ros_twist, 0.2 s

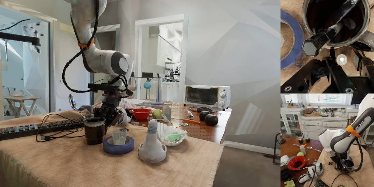R 472 168 27, -43 -10 -90, -25 97 1, 31. Camera 176 -395 244, 67 74 -9, 75 -67 3

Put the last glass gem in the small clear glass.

twist: {linear: {x: -0.001, y: -0.001, z: -0.011}, angular: {x: 0.00, y: 0.00, z: 0.00}}
gripper: {position: 0.030}
